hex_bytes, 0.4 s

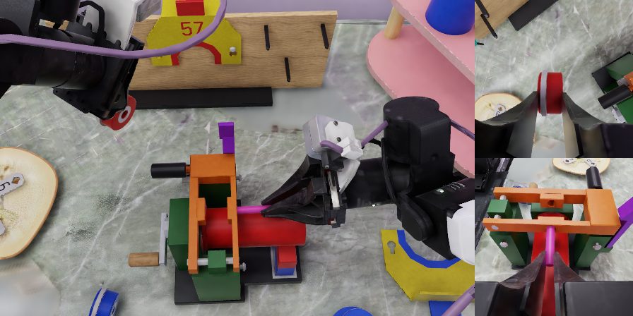R 38 541 248, -99 16 -5, -5 -3 100, 9. L -165 463 372, 26 77 58, 84 12 -54, 28. Camera 706, -1 86 51, 100 1 0

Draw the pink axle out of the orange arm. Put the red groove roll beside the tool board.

800800800800800800FFF6D768CA0173C82EA3FD10
